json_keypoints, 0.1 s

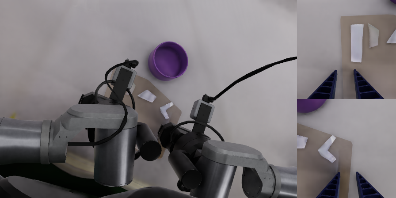R 246 -69 16, 43 -2 -90, -4 -100 0, 29. L 253 120 16, 43 -1 -90, -4 -100 0, 30. Camera 87 248 840, 24 -26 -94, 28 -91 32
{"right": {"points": [194.3, -67.2, 124.3, 246.6, -44.9, 15.9, 244.8, -93.5, 16.0]}, "left": {"points": [200.9, 121.7, 124.6, 251.7, 95.0, 16.3, 253.6, 144.9, 16.3]}}

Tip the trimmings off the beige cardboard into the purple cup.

{"right": {"points": [192.4, -66.8, 122.6, 244.5, -44.1, 14.0, 242.6, -94.1, 14.1]}, "left": {"points": [199.3, 122.5, 122.6, 250.1, 96.1, 14.2, 251.8, 145.9, 14.4]}}
